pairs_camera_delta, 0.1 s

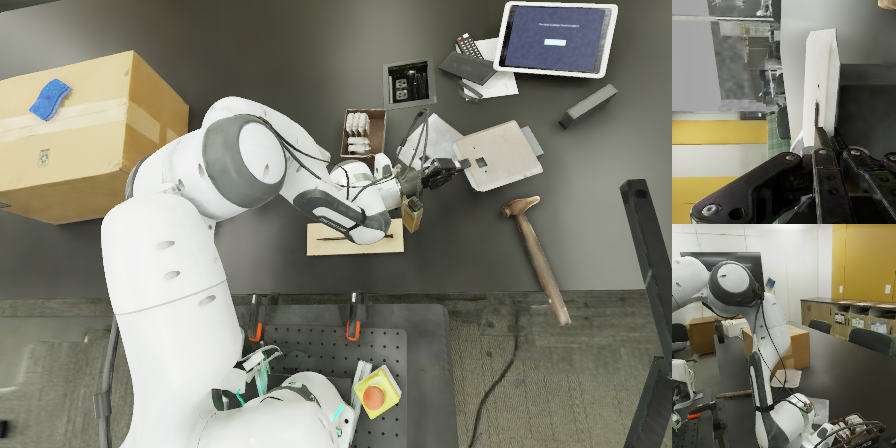R 303 -140 869, 94 -33 -2, 13 31 94, 5. Camera 954, -20 -28 -94

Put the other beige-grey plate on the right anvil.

position x=-2 y=-1 z=-1 rotation rx=+0.3 ry=-0.3 rz=-0.3 grip=-5
